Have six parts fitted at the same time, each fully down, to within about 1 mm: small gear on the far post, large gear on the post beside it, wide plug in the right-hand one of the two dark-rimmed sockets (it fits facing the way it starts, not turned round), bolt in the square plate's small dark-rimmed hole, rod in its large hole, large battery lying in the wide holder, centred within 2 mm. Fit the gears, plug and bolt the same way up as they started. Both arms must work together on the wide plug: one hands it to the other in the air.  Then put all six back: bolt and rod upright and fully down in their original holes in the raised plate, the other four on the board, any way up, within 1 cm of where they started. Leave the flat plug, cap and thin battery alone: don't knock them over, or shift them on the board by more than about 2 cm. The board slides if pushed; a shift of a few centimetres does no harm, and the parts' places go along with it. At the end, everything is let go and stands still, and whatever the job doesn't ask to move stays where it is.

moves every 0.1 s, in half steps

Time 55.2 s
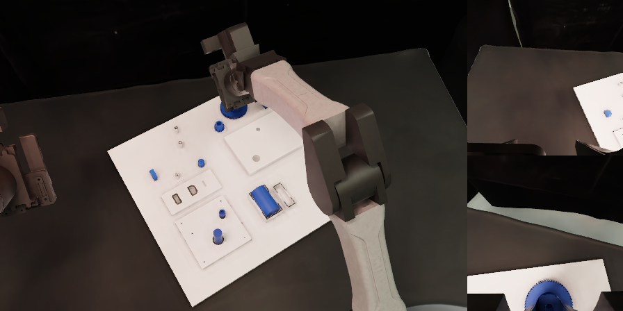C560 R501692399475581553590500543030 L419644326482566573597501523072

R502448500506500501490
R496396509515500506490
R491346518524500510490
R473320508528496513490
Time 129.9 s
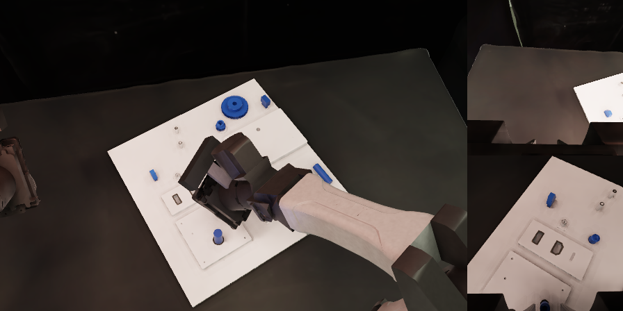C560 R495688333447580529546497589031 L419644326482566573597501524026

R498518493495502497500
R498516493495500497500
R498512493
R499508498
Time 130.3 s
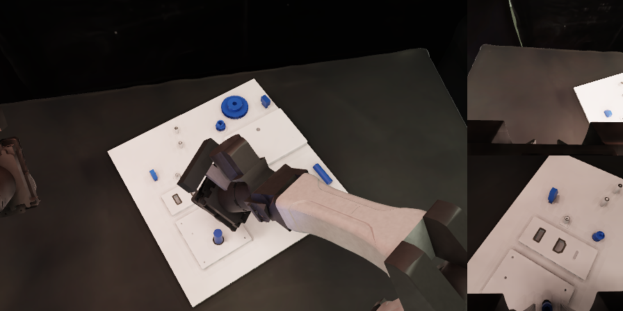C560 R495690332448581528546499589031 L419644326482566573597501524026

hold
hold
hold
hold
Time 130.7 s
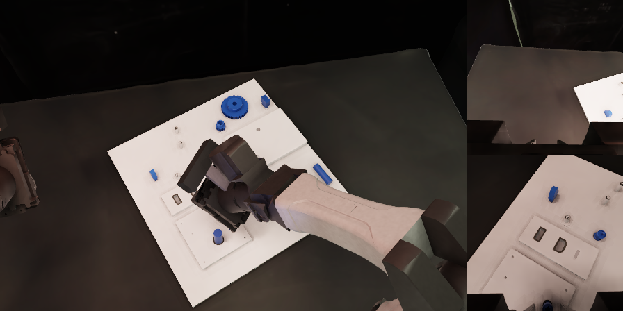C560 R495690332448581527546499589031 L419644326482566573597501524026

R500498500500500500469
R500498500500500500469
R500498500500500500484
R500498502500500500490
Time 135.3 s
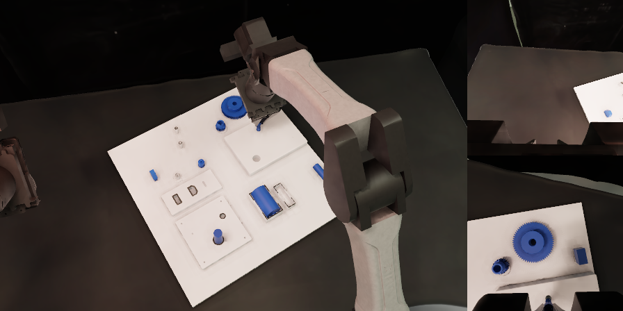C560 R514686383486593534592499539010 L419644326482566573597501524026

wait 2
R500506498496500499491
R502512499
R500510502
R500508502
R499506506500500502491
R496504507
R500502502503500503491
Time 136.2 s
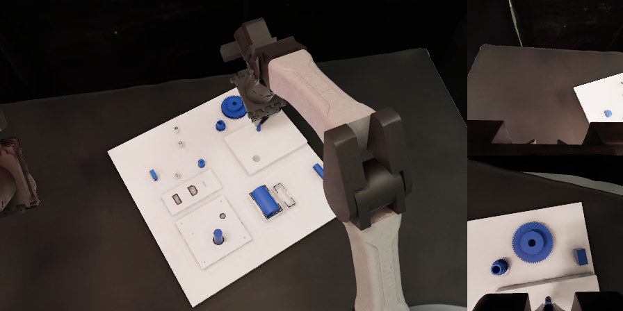C560 R514687383486593534592499539010 L419644326482566573597501524026

R501500496507500504491
R504500491509500504491
R505492489513498505491
R505492489513498505491
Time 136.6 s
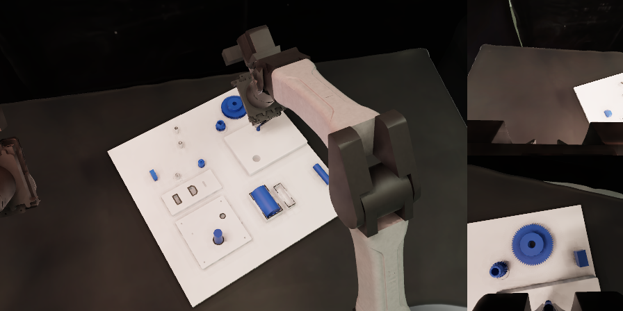C560 R514688383484590540592500539010 L419644326482566573597501524026

R505492489513498505491
R503492488511500505491
R503490488511500505491
R505496487507498504491
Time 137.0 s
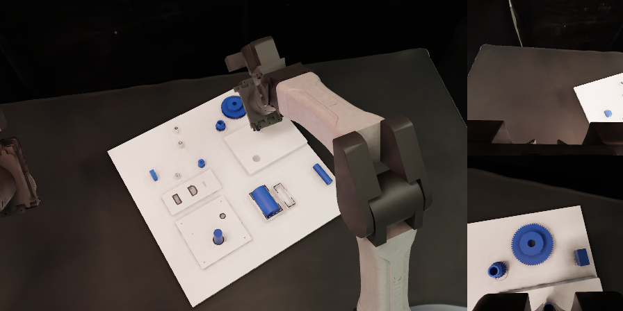C560 R514690383481587546592499539010 L419644326482566573597501524026

R505502487
R505508487
R505514489
R503514488
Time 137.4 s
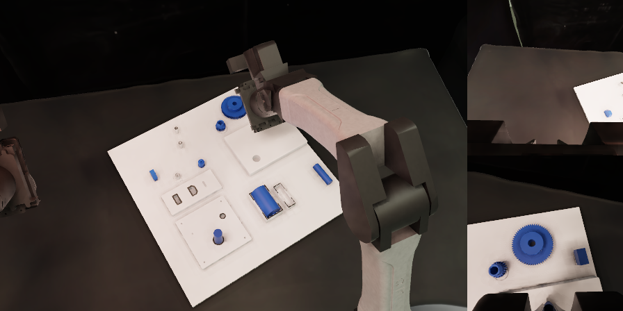C560 R514690382480585549592500539010 L419644326482566573597501524026

R503516488
R503516488
R505516487
R503516486
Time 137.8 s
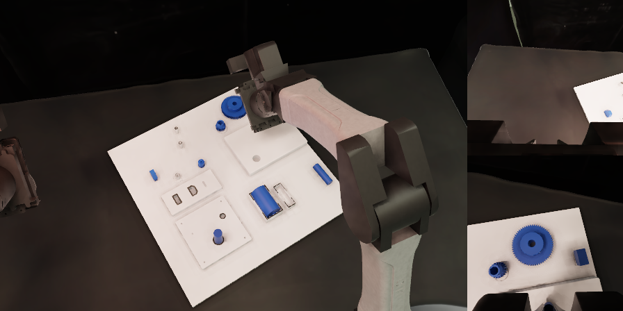C560 R514690383480585549592500539010 L419644326482566573597501524026

R503516486
R503516486
R503516486
R505516487
R505516487
R498498501502500500517
R492480517505500503517
R495480513506500501516
R495480511504500501500
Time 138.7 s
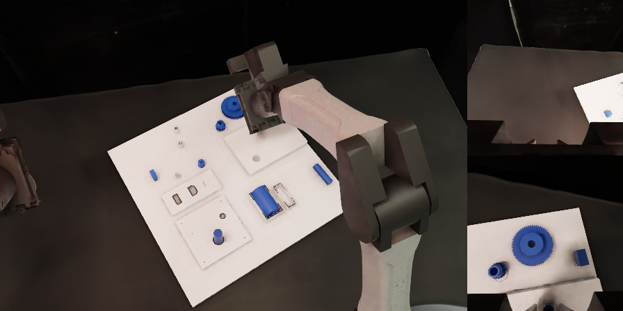C560 R514690383480585549592500539028 L419644326482566573597501524026

R495454511509500504500
R495428513513500505500
R494390507517498506500
R491350502522496510500
R473350460522484510500
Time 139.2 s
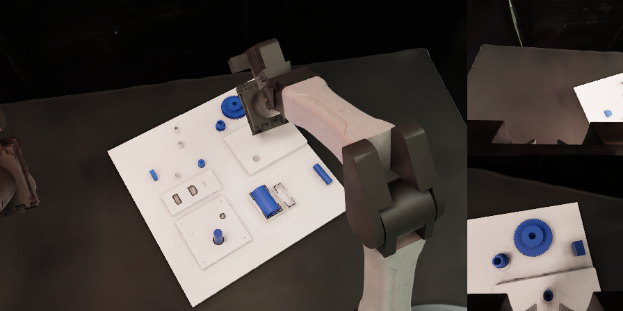C560 R515685380480585548592500539027 L419644326482566573597501524026

R456372417518472509500
R445410373511462505500
R438450349502456500500
R439470347500454500500
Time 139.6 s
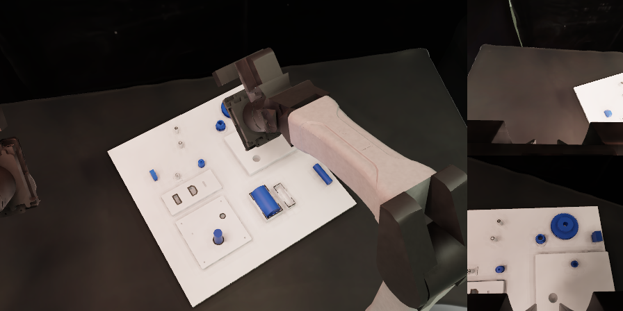C560 R508673361471583548585499553027 L419644326482566573597501524026

R442468352501456502500
R444464352503456505500
R444464352503458505500
R447472353503458505500
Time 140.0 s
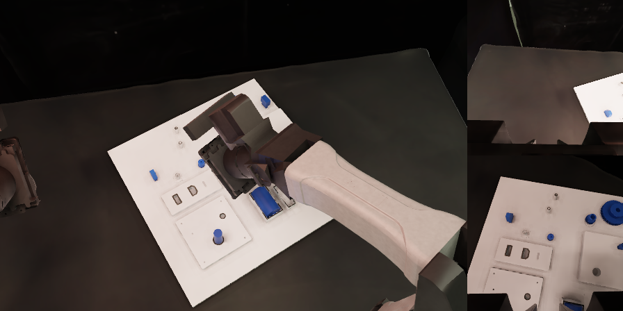C560 R499671337461583540570499571027 L419644326482566573597501524026

R449480356501460504500
R466514395495472497500
R477544435490484489500
R493548469491494487500
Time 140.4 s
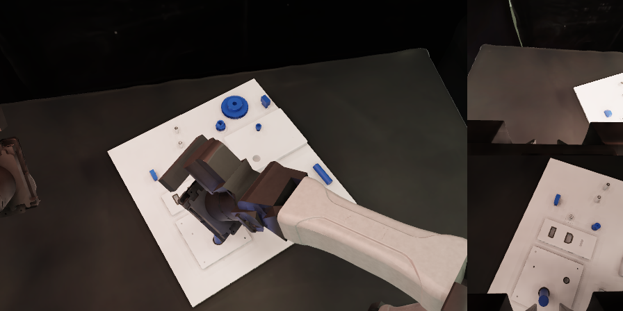C560 R493675321458586530558500581027 L419644326482566573597501524026

R498542485493498488500
R496516491497498495500
R493500494
R493492494
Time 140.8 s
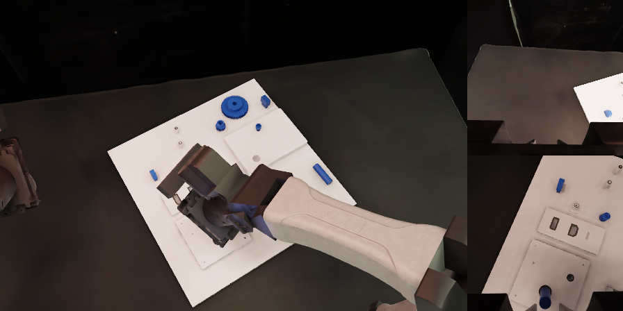C560 R493680321462589527558500581027 L419644326482566573597501524026

R493492494
R493492494
R493492494
R495492497
R496492499
R498492500
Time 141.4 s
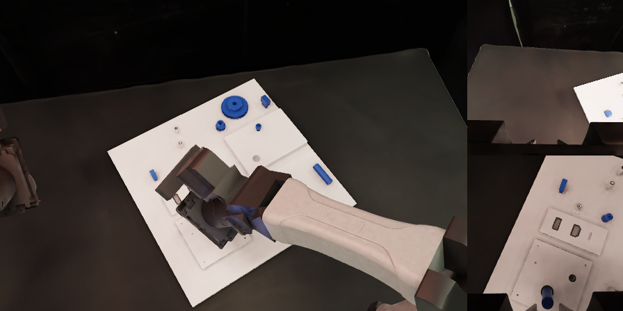C560 R493680320462589527558500582027 L419644326482566573597501524026

R498492500
R498494500
R498492501
R500494502
R500494502
R500494502
R500494502
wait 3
R500512502499500498506
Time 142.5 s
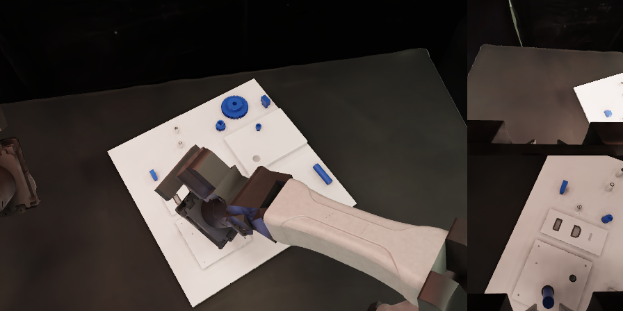C560 R493679320462588527557500582028 L419644326482566573597501524026

R500526502497500495506
R500542500496500493505
R504560499493500488500
R510566494489500485500
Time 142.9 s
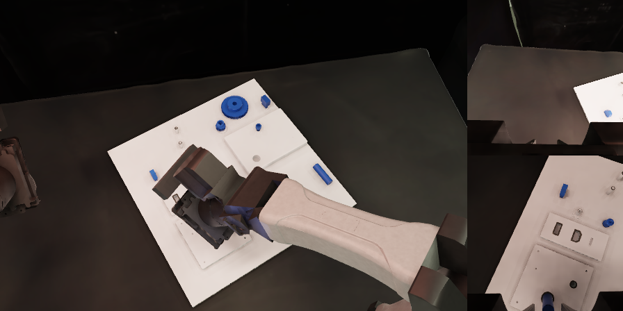C560 R491681321461588527558500582033 L419644326482566573597501524026

R513562491489500485500
R512548493493500488500
R510540494494500490500
R510536492494500492500
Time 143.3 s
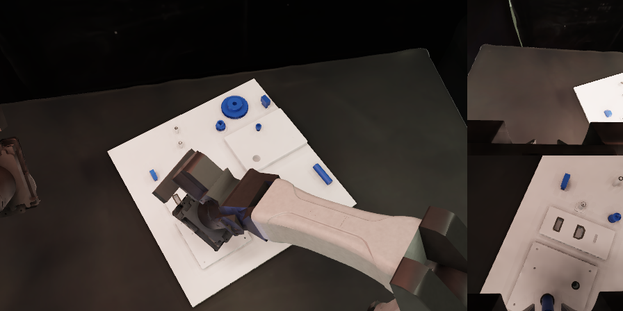C560 R491685321464589526558499582033 L419644326482566573597501524026

R510534492494500492500
R511532490494500492500
R510530492494500492500
R510532492494500492500
R510530492494500492500
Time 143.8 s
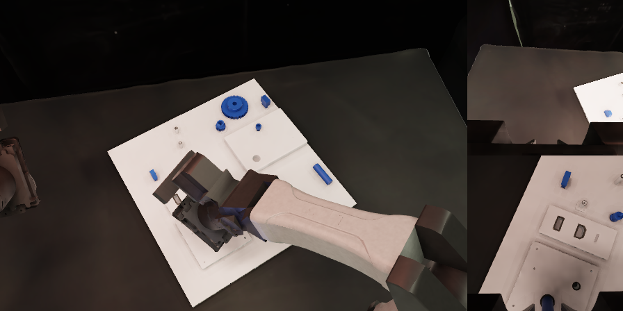C560 R492687321465590526558499582033 L419644326482566573597501524026

R510526492494500492500
R505512495
R502504499
hold
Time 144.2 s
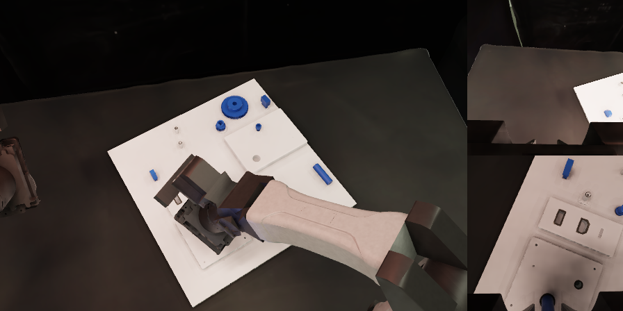C560 R493689320467591524558499582033 L419644326482566573597501524026

hold
R500502498500500500467
R502500499500500500467
R502500499500500500481
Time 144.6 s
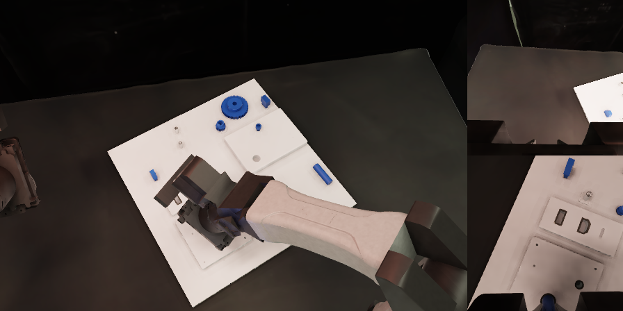C560 R492689320467591524557500582013 L419644326482566573597501524026

R502500500500500500487
R502500500500500500487
R502500500500500500487
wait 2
R502484499503500503490
R502466499504500507490
R497426503511500515490
R490390508517500523490
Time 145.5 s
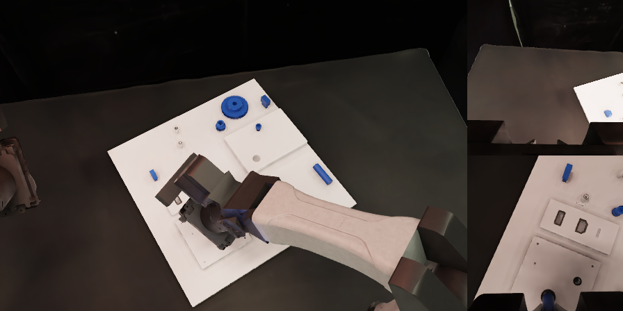C560 R494685319465590525557500582013 L419644326482566573597501524026

R506406553509514513490
R517430605501528504490
R531454643495538497490
R539474650489538493490
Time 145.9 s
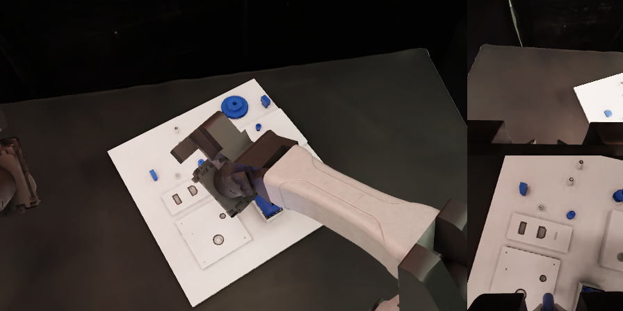C560 R500677333473592528571500570013 L419644326482566573597501524026

R540482646489534493490
R538480647491534494490
R534484640493530496490
R530490631497528497490
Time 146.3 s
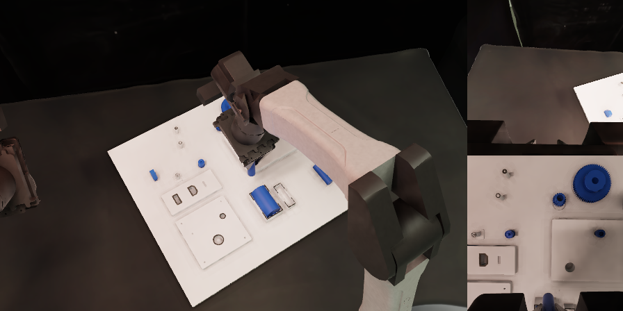C560 R509678355486596522584500554013 L419644326482566573597501524026

R519498597499520498490
R510504570500514498490
R498504543502508500490
R490502533506504501490
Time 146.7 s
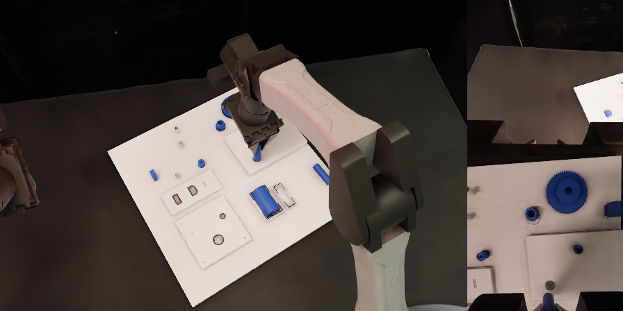C560 R512682363489598519588500548013 L419644326482566573597501524026

R495504521504504501490
R499508514500504500490
R499506514
R499502514
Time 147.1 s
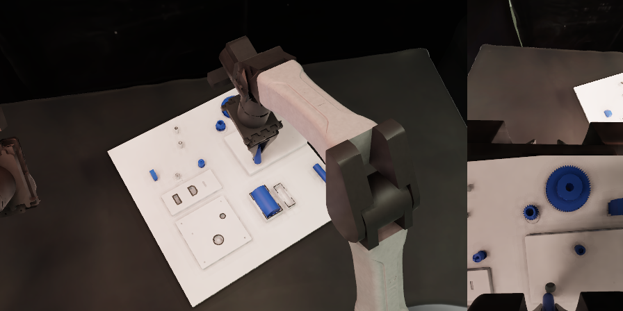C560 R512684363490598517588500548013 L419644326482566573597501524026

R498498516
R498496516
R498496516
R498496516
R498494516
R497492514
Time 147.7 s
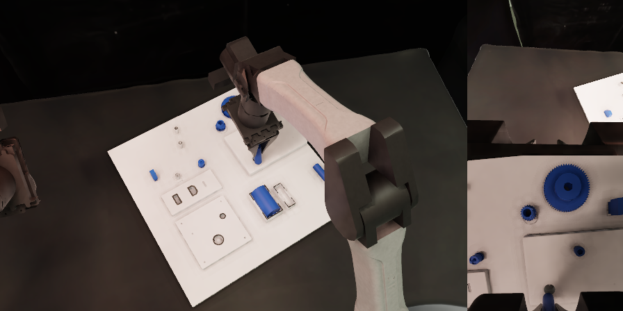C560 R512684363491598517588501547013 L419644326482566573597501524026

R497490512
R496492507
R499494506
R499498504
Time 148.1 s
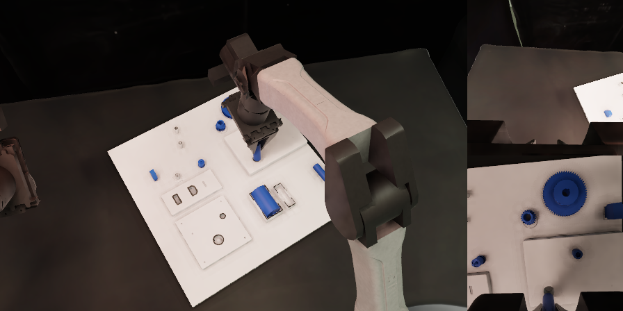C560 R512683364490598518589501547013 L419644326482566573597501524026

hold
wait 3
R500506502
R501512502
R502514500499500498490
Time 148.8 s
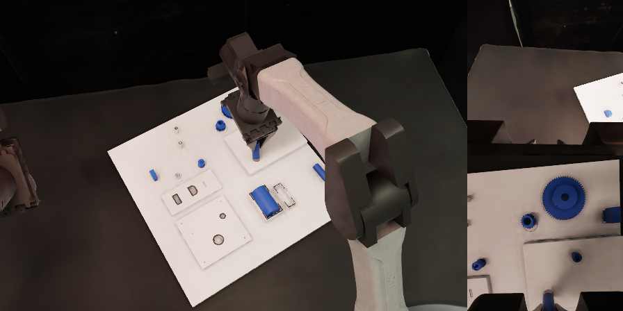C560 R512683366489597520589500546013 L419644326482566573597501524026

R503516495
R504514493495500497490
R504510493
R501508494
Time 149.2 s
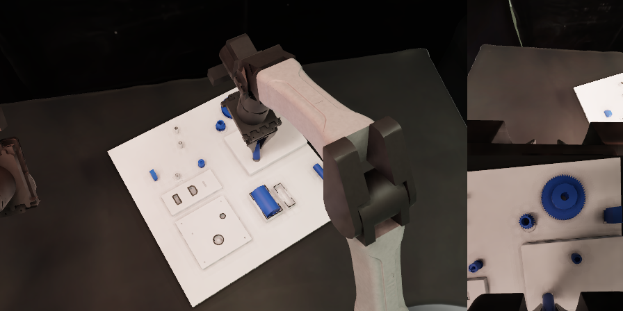C560 R512685366490598519589500546013 L419644326482566573597501524026

R501506494
R501504494
R501502494
R501502494
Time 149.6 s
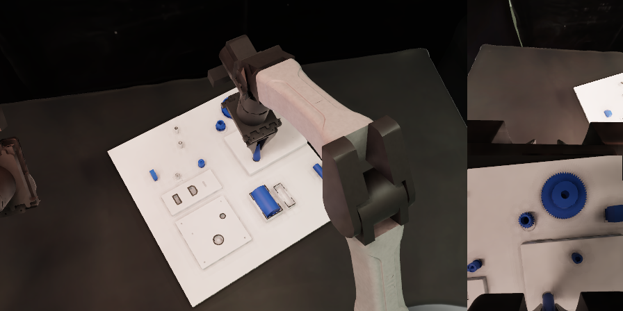C560 R512685365490598519589500546013 L419644326482566573597501524026

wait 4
R501506496
R501510494497500497490
R501510496
R500510500498500500490
R497506505502498500490
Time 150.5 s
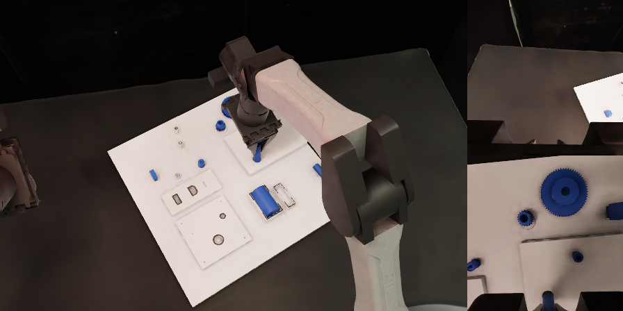C560 R512686365491598517589500546013 L419644326482566573597501524026

R494504509504498501490
R498504501507498504490
R501502496511498505490
R505502489515498508490
R505494489518500509490
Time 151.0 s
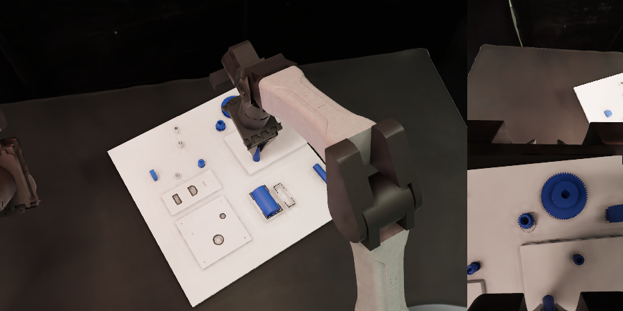C560 R512687365488597523589500546013 L419644326482566573597501524026

R505494487518500509490
R505494487518498509490
R508502485513498505490
R508508485509498504490
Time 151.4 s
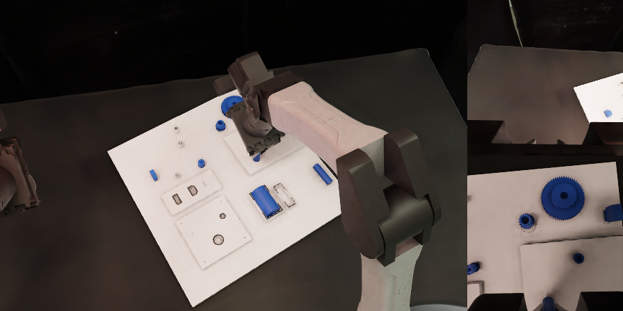C560 R512689365484594531589500546013 L419644326482566573597501524026

R505510487506498501490
R505512487504498501490
R507514487
R507514487
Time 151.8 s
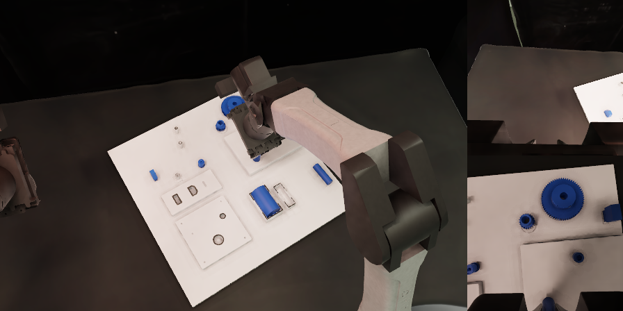C560 R512689364482592534589500546013 L419644326482566573597501524026

R505514487
R505514487
R505514487
R505514487
R507514487
R507514487
R505514487
R505514487
R500498500502500500540
R495482513503500503540
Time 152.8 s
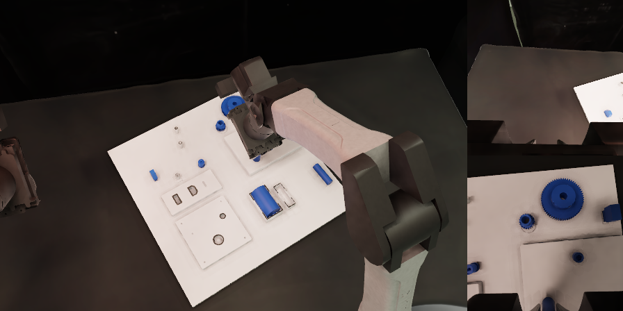C560 R512689364482592534589500546029 L419644326482566573597501524026

R493482513503500503540
R493482513505500503533
R493462513511500505515
R494440509515500508507
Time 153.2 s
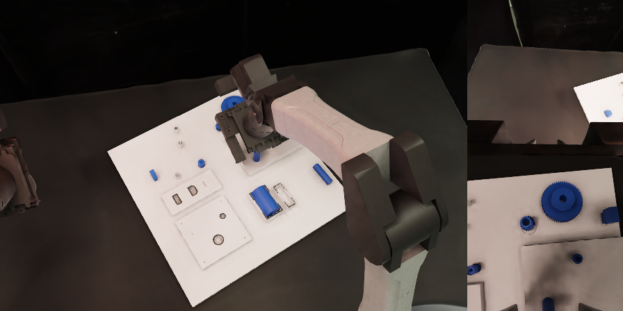C560 R512688365482592535589500546075 L419644326482566573597501524026

R495410503518508511500
R496382499519516513500
R501404480513544514500
R505442462505568512500
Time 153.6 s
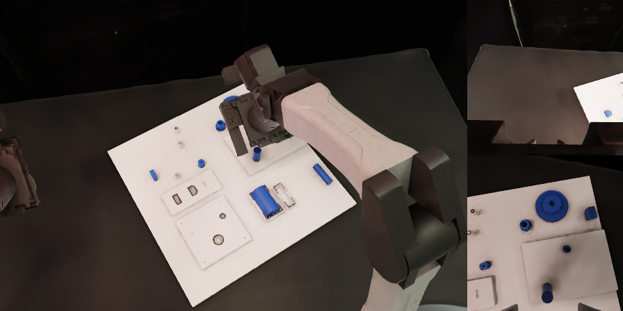C560 R513677363484590540594502534074 L419644326482566573597501524026

R507474446497586512500
R506494435491592510500
R507500436491598510500
R506496442495600513500
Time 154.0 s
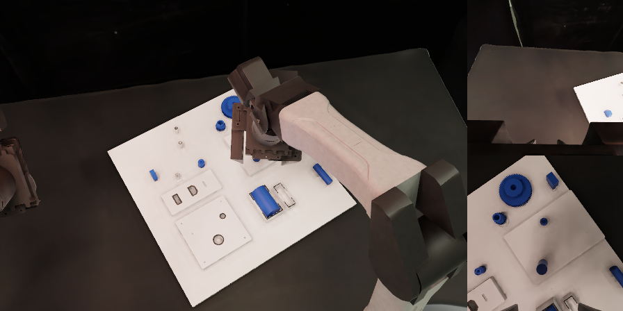C560 R515677353501593537599503490074 L419644326482566573597501524026

R506494444499602514500
R505496446501604515500
R505502448501602513500
R502508451501602513500
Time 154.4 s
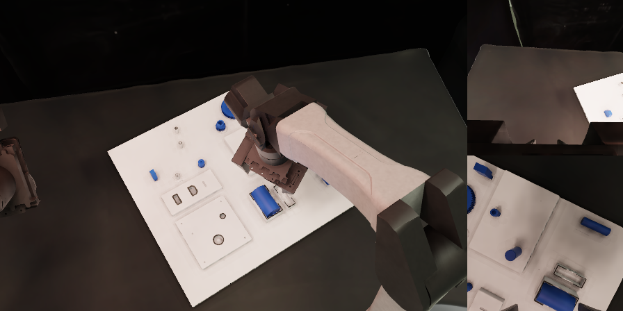C560 R517679343515595528582503443074 L419644326482566573597501524026

R501522461500590510500
R499532471498580508500
R496536484497554505500
R494544492496530501500
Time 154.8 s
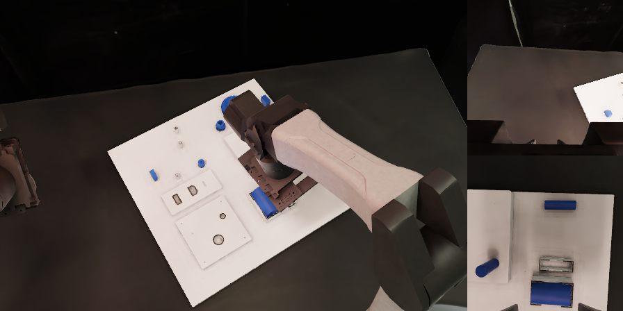C560 R517682340522596520556504417074 L419644326482566573597501524026

R496544491495514497500
R497538489493506496500
R497526489
R496520491
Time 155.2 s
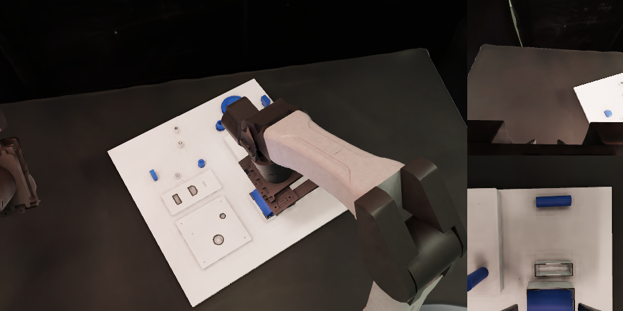C560 R517687340525596516552500415074 L419644326482566573597501524026

R496514491
R497512489
R497512489
R497512489
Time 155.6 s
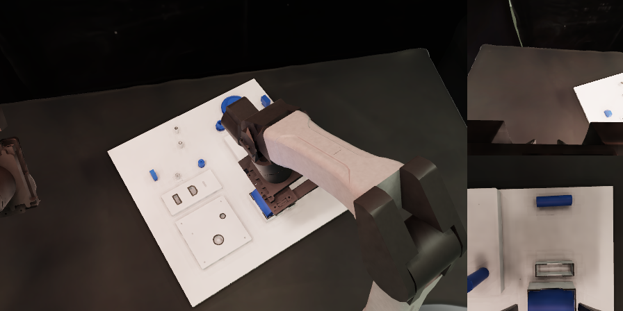C560 R517687340525596516552501414074 L419644326482566573597501524026

R497512489
R498508491
R497504495
hold
